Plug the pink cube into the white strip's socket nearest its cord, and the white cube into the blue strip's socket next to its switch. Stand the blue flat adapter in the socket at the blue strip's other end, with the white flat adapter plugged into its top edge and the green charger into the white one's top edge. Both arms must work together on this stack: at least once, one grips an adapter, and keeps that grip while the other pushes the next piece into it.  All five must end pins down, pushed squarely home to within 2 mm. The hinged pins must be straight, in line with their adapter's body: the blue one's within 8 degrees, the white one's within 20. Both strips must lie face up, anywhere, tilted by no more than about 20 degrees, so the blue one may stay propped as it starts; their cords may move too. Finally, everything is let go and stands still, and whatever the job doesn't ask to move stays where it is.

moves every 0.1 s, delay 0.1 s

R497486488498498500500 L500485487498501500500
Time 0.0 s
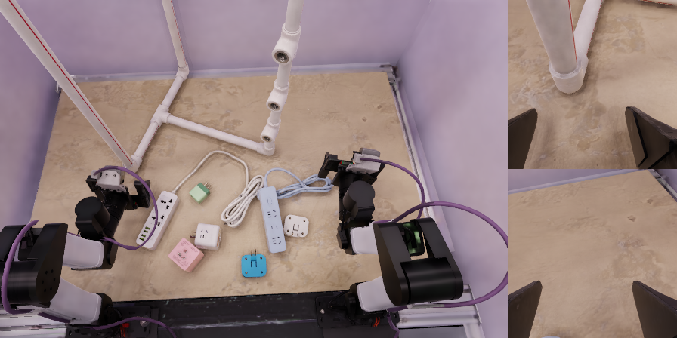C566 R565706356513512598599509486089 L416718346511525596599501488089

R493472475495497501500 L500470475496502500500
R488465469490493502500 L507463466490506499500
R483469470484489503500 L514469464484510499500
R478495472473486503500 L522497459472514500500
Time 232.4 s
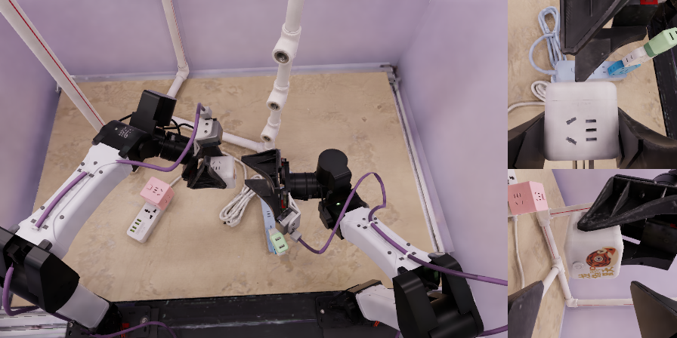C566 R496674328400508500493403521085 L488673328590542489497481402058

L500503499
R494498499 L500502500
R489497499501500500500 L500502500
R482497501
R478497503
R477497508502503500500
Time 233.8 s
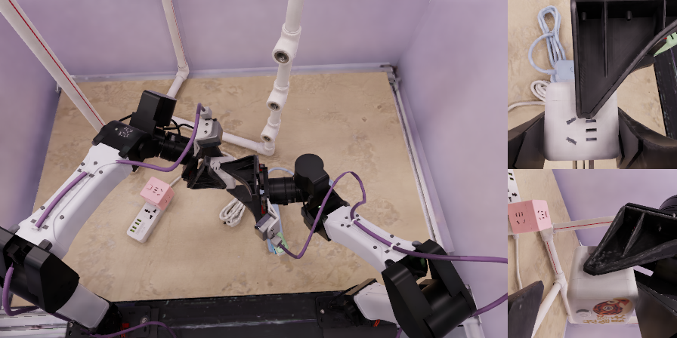C566 R485676325400509497490403521085 L488673328590542489497481402058

R489491512502503502500
R492491511502504502500
R494491510502504502500
R496490510503503501500
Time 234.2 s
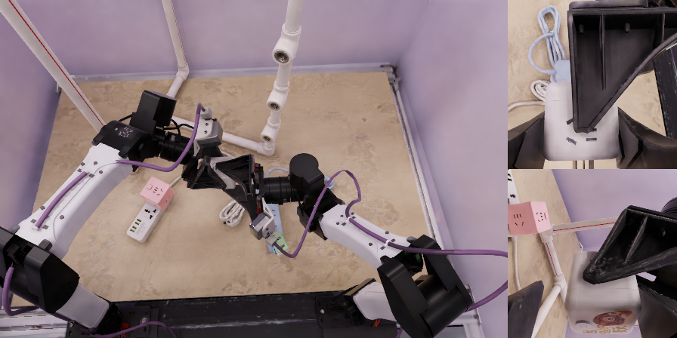C566 R483676325400509497490403521085 L488673328590542489497481402058

R497491509503503501500
R497491509502503501500
R497491509502503501500
R497493508502502501500
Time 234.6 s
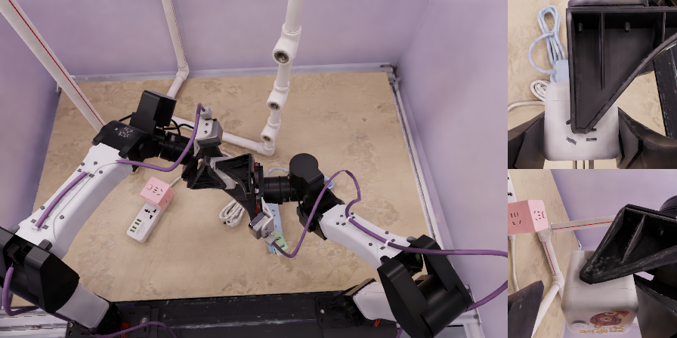C566 R483675326400509498491403521085 L488673328590542489497481402058

R498496505
R499500503
hold
hold
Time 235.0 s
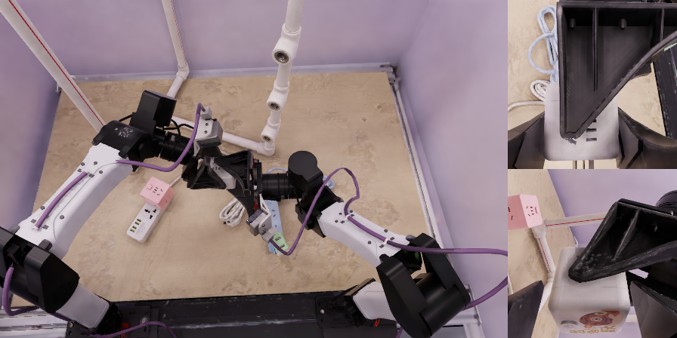C566 R482674328400509500492402520085 L488673328590542489497481402058

hold
hold
hold
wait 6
R500500499500500500460
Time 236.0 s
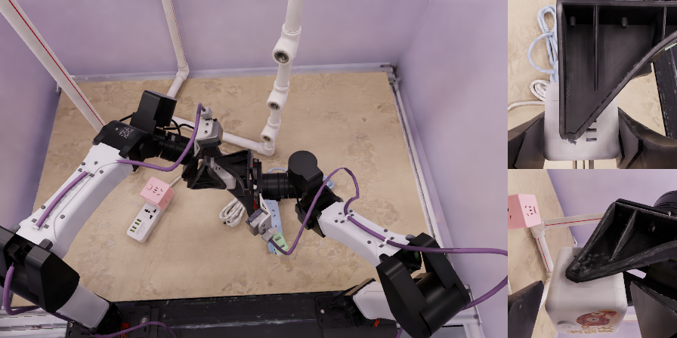C566 R482674328400508500492402519085 L488673328590542489497481402058

R500500499500500500460
R500500499500500500471
R500500499500500500487
R500500499500500500487
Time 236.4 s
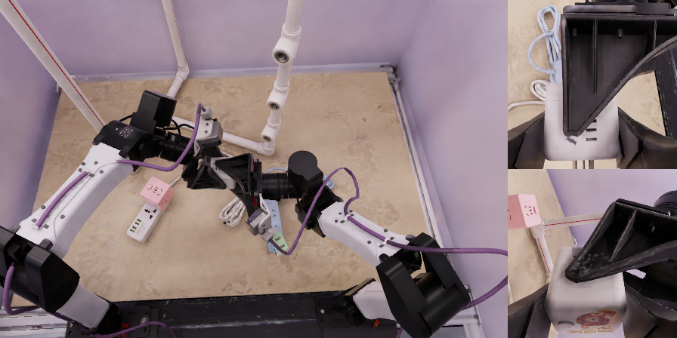C566 R482674328400508500492402519058 L488673328590542489497480402058

R500500499500500500487
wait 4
L500499500
L500499500
L499499500500500500529
L500499500500500500529
L500499500500500500525
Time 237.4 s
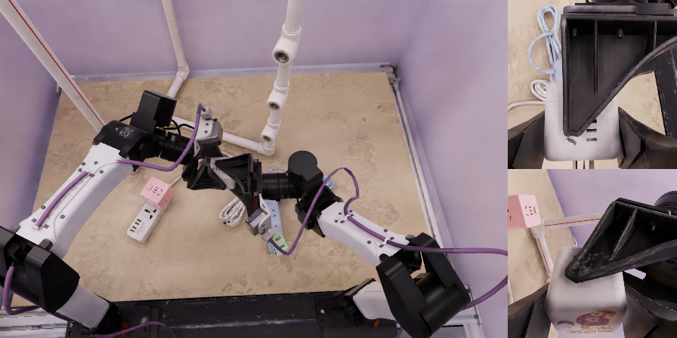C566 R482674328400508500492402520058 L488673328590543489497480402072

hold
R502500501
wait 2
L489496501
L478491502
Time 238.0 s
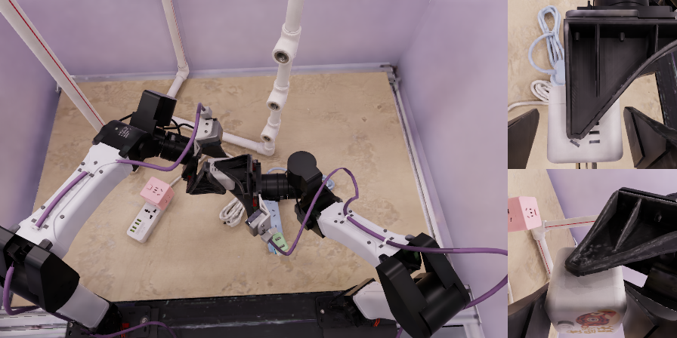C566 R481674327400508499492402520058 L488673328590542489497481402086

L469486504
L466485502
L469494498498502500500
L472503496496502500500
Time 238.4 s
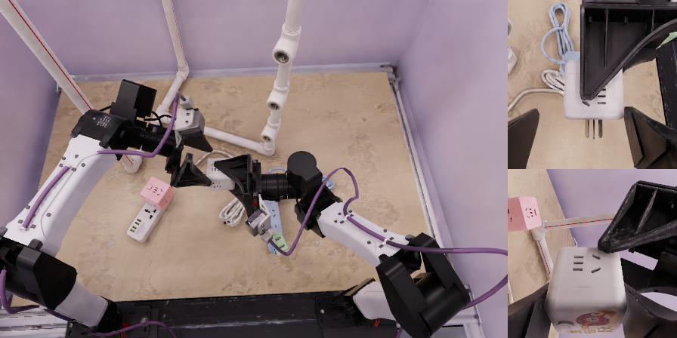C566 R481674327400508499492402520058 L479667332590543493500483402086

R502500499496502499490 L481523496494499500500
R504500499491504498490 L490537499493497499500
R506499499487505497490 L497546499492495499500
R507500499483506497490 L503546504494494498500
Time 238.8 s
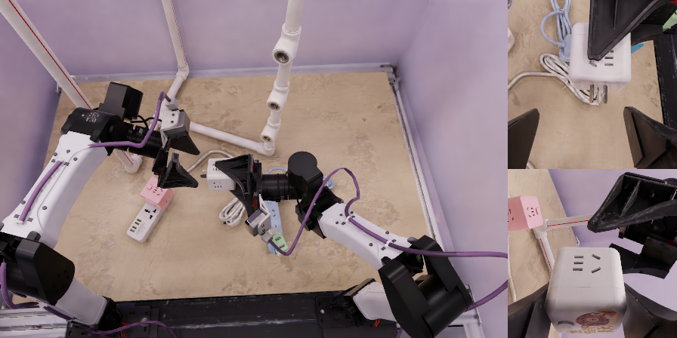C566 R482673327400509501491403523058 L472674332590543492504476403086

R507503499481507496490 L506540510497492496500
R507504500480507496490 L508537513498492495500
R507504501480508496490 L512537515498491495500
R506502501481508496490 L516536518498491494500
